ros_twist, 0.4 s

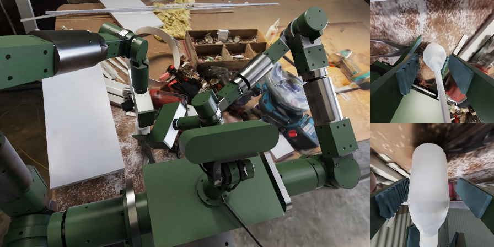R 377 108 49, 40 65 -64, -85 53 1, 74. L 379 107 108, 0 1 -100, 100 5 0, 47. Base. Head 0 48. Camera -1 148 735, 46 -24 -85, -24 -96 14

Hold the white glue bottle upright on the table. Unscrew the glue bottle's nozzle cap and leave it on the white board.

right_twist: {linear: {x: 0.004, y: -0.001, z: 0.002}, angular: {x: 0.00, y: 0.00, z: -0.01}}
right_gripper: {position: 0.072}
left_twist: {linear: {x: 0.002, y: -0.004, z: -0.004}, angular: {x: 0.00, y: 0.01, z: 0.00}}
left_gripper: {position: 0.047}
cmd_vel: {linear: {x: 0.000, y: 0.000}, angular: {z: 0.000}}
head: {pan: 0.00, tilt: 0.00}
